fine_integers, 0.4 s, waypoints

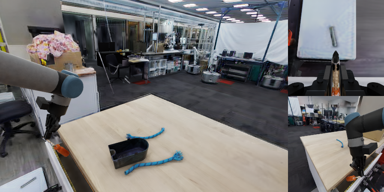R 234 264 79, -46 -2 -89, -4 100 0, 8. Camera 192 -407 512, 63 67 -39, 74 -67 5
23439,26408,7910,511,-26579,130,793

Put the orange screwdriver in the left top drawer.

26101,26453,-2702,567,-31121,-31,8
